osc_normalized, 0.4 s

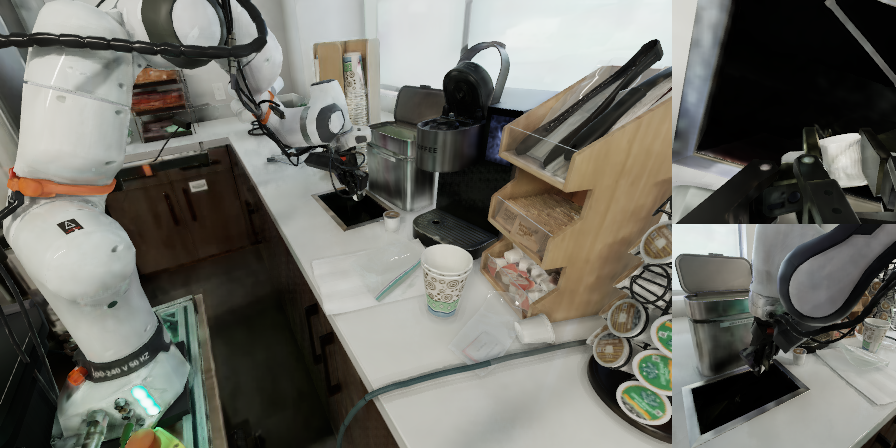R 607 314 51, 23 2 -97, -28 96 -5, 28. Camera 199 -516 487, 32 80 -50, 91 -41 -9

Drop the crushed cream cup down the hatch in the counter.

[0.001, -0.001, 0.002, 0.000, 0.000, 0.000, 0.99]
